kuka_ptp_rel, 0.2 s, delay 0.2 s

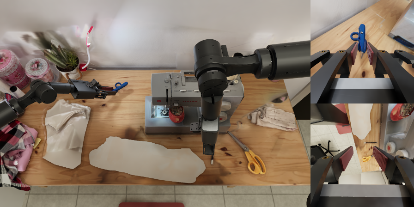R joints 32 56 -5 -101 120 92 10, 267 -206 310, -2 -18 -98, 99 -14 1, 54. L joints 53 61 -55 -75 -72 39 15, 617 195 58, 36 -63 -69, -79 -60 13, 25. Camera 24 -28 1050, 47 0 -88, 1 -100 0

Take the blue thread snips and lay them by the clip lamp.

R: GRIP(55.2)
L: PTP_REL {A1 -0.33, A2 0.06, A3 0.37, A4 1.09, A5 0.95, A6 -0.49, A7 -0.60}
L: GRIP(0.0)
